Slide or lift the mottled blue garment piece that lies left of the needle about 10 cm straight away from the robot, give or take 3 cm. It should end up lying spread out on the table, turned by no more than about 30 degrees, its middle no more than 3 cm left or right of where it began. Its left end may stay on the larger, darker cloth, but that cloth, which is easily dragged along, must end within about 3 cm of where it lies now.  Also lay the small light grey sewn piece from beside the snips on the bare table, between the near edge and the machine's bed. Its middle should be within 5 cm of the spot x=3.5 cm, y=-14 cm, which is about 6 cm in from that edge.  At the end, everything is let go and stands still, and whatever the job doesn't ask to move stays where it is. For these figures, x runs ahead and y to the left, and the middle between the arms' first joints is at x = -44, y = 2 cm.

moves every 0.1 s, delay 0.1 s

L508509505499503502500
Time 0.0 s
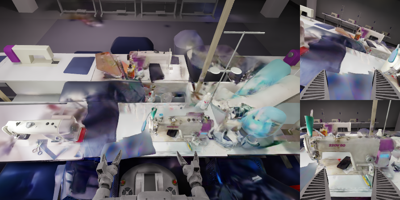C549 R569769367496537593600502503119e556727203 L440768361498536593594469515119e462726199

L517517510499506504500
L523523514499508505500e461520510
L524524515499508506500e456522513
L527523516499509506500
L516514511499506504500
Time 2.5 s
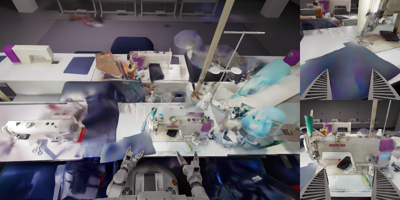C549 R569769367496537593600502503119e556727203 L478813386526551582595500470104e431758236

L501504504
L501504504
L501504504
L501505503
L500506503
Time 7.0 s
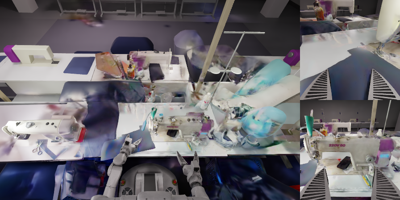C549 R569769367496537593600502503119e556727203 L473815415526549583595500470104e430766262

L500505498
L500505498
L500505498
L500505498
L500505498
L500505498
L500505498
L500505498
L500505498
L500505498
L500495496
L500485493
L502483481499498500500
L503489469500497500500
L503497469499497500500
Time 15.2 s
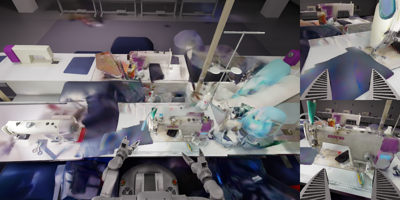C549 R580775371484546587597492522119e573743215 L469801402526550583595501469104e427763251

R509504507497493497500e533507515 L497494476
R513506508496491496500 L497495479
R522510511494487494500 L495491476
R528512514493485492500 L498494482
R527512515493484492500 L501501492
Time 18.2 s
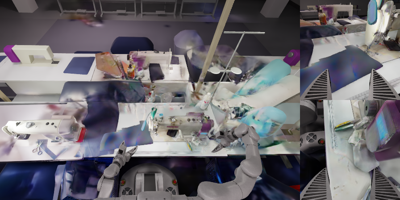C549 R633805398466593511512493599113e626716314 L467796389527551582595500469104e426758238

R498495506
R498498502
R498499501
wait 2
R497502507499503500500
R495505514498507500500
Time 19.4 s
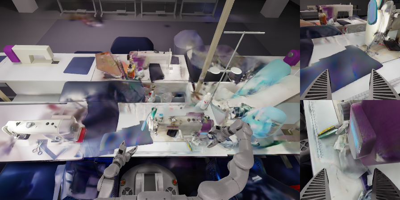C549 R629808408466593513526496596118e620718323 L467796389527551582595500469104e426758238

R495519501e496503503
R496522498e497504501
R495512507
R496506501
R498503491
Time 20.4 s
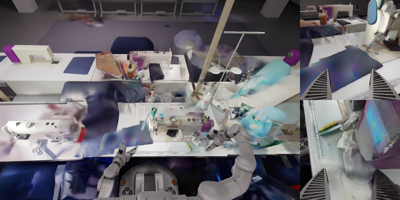C549 R627816404466593513525496597119e624717316 L467796389527551582595500469104e426758238

R505503491
R504503493
R503503493
R504503492
R504503491
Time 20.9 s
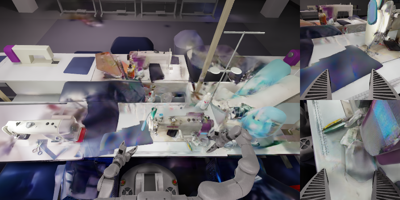C549 R628816401466593513525496597119e626716313 L467796389527551582595500469104e426758238

R504503491
R504503493
R503503496
R502503497e501496499
R502503498e501496500
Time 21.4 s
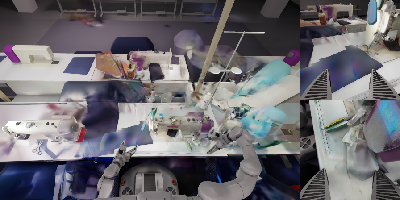C549 R629817398466593512526497597119e628715311 L467796389527551582595500469104e426758238

R502495505
R501497504
hold
R501502498
R501502498
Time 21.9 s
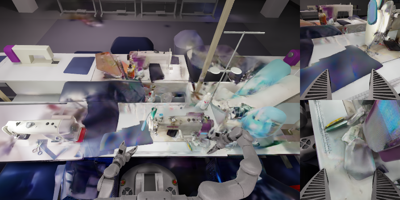C549 R629816398466593513526496596119e628714311 L467796389527551582595500469104e426758238

hold
hold
hold
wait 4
R501499507
R502499512
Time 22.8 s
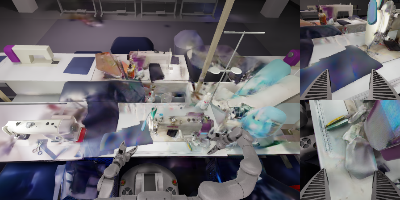C549 R630817398467594513527496596119e628714311 L467796389527551582595500469104e426758238

R499499511
R494498509499501497500
R492498507499502495500
R495498504499502495500
R499499501499501496500
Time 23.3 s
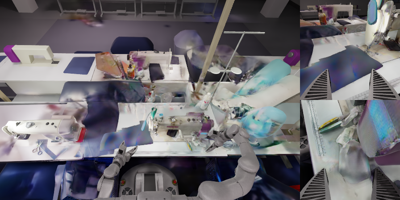C549 R628816403471595513528496596119e626714314 L467796389527551582595500469104e426758238

R499500501499501496494
R498500502500501496494
R497500502500501496500
R498500501499501496500
R500500500499501497494e501493501
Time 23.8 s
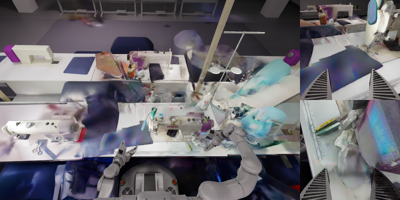C549 R626816404477596513529495595113e628712312 L467796389527551582595500469104e426758238

R501500500500500499494e501494501
R499494506501500500488
R499497503501500500488
R499500500500500500488
R501500499499500500488
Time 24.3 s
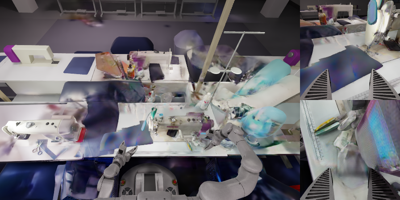C549 R626816404478597513529494595094e628710313 L467796389527551582595500469104e426758238

R501500499499500500488
R499500500500500500488
R499500500500500500488
R500500500500500500488
R501500500500500500488
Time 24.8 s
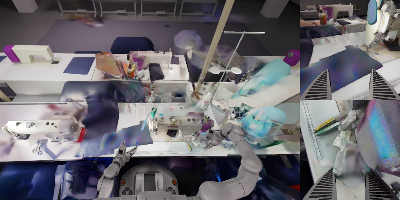C549 R626816404478597512530495595078e628710313 L467796389527551582595500469104e426758238

R501500500500500500494
R500500499500500500494
R500500499500500500494
R500501500500500500504
hold
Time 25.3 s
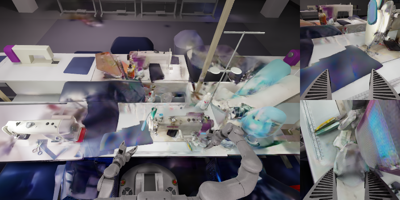C549 R626816404478597512530495595077e628710312 L467796389527551582595500469104e426758238

hold
R502498488
R505496476
R509491467
R511486466
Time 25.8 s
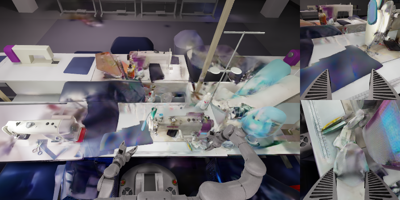C549 R626815398478597512529495596077e631708308 L467796389527551582595500469104e426758238

R508488478
R496476485
R483462486
R472458505505500500500
R462462516507501500500e501469490
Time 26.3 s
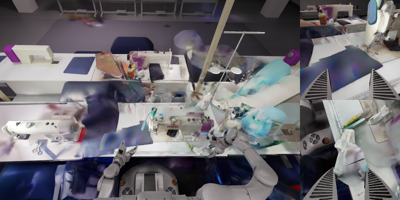C549 R626811383478597506529500596077e634702297 L467796389527551582595500469104e426758238

R451466517507501500500e501475493
R460471518506500500500e501481497
R464475521506500500500
R465487514503500500500
R462497504
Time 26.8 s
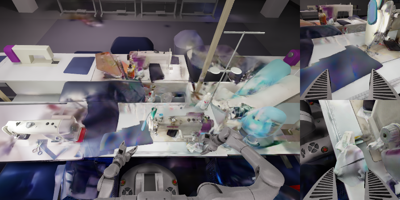C549 R611803387478597512530495595076e635694296 L467796389527551582595500469104e426758238

R476500501
R476501500
R469501502
R463502501e497484520
R476503499e497485516
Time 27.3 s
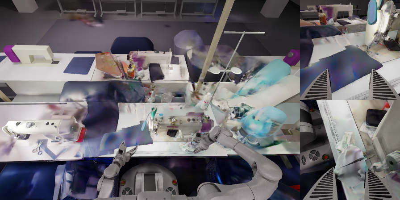C549 R593802388477597513530495595076e634690301 L467796389527551582595500469104e426758238

R477502502
R470500506
R463504501
R476506498
R476506498
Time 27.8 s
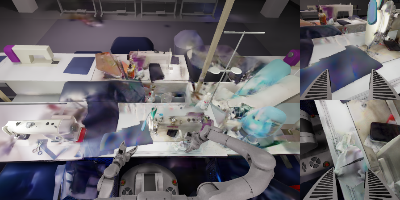C549 R579802389477597513530494595076e632685310 L467796389527551582595500469104e426758238

R470504501
R463505500
R477506498
R479510498
R476510501
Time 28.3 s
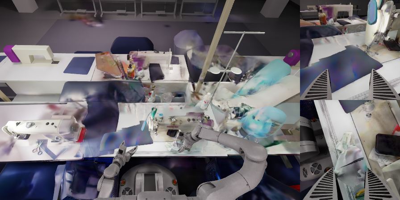C549 R565804390478597513530494595076e627684320 L467796389527551582595500469104e426758238

R480510500
R490515498
R496517499
R496516499
R495509500
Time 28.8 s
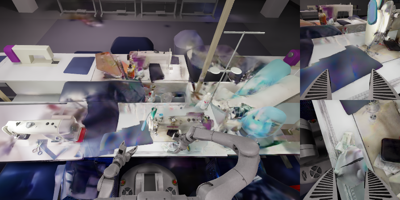C549 R559810390479597512530495595076e624685325 L467796389527551582595500469104e426758238

R496508499
R497507500
R498507500
R498507501e500509500
R498507501e500509500
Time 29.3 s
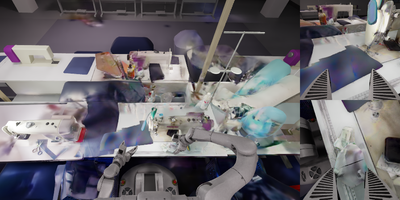C549 R557813390478597512530495595076e623687326 L467796389527551582595500469104e426758238

R502509498
R502507499
R501504501
R500502501
hold
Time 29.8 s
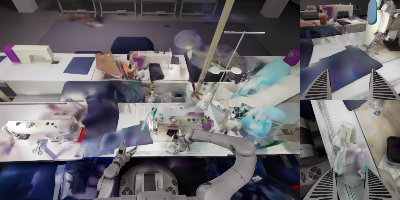C549 R558815389478597512530495595076e623690326 L467796389527551582595500469104e426758238

hold
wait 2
R499500501501500500532
R499500501500500500532
R500500500500500500521
hold
